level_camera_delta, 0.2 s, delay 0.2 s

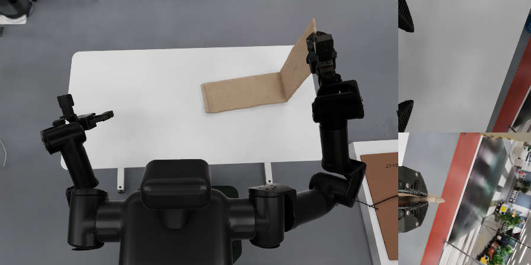R 420 866 648, 9 31 95, 93 -36 3, 9. L -391 1188 483, 37 70 61, 90 -43 -5, 94. Camera 1281, 1 95 31, 100 -1 0

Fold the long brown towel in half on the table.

R449513493503502483491
